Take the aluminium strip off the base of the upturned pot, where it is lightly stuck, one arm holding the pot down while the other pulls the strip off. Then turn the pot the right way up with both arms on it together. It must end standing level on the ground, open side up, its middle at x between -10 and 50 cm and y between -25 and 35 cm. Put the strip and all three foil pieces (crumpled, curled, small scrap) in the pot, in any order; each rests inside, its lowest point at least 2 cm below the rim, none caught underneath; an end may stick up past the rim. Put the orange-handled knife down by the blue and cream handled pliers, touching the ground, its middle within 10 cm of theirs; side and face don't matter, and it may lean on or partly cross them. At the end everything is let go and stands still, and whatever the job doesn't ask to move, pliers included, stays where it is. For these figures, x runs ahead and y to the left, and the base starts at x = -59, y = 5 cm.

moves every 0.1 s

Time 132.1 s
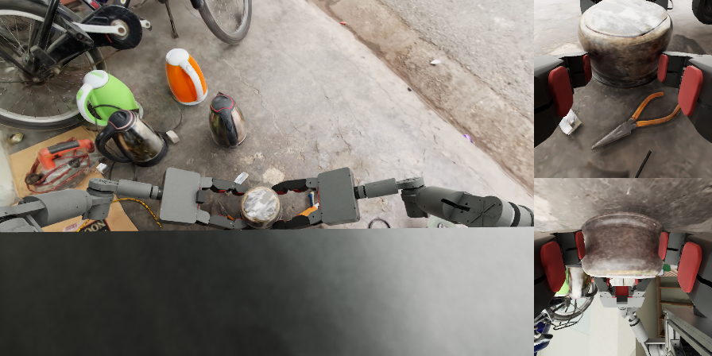C566 R513726320415553498502500400106e609613280 L480725320585553503500505400106e380614273 E500565

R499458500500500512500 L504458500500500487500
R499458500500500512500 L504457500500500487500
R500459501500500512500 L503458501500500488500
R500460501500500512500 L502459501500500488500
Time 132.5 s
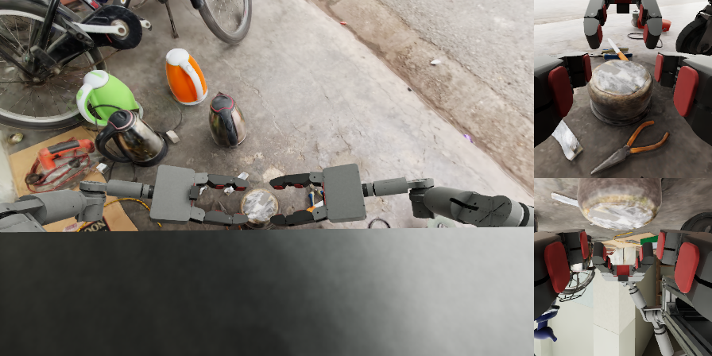C566 R510706319406534498502499400106e613613280 L482705319594534502501504400106e380614274 E500565

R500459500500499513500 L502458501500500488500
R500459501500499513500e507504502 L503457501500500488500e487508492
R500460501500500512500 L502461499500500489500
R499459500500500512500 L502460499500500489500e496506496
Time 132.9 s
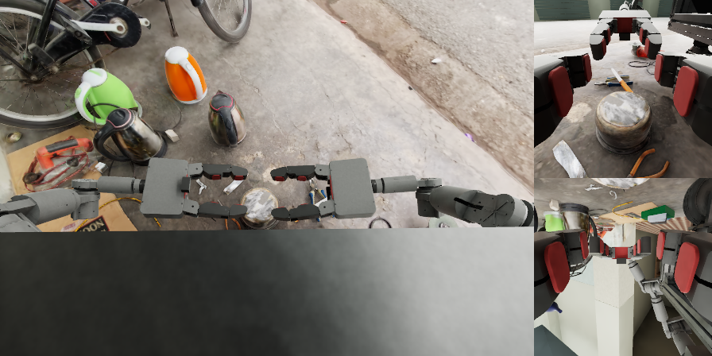C566 R508687325402517499501499400106e612614284 L481686327598517500499505400106e375614282 E500565

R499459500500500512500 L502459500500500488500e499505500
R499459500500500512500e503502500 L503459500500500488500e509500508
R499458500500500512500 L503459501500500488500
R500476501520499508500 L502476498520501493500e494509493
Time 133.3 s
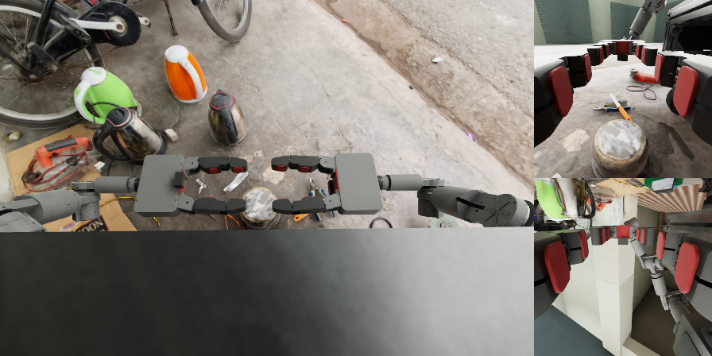C565 R510668325400501499501505400106e615613284 L485667325600501501501510401106e379614280 E500565

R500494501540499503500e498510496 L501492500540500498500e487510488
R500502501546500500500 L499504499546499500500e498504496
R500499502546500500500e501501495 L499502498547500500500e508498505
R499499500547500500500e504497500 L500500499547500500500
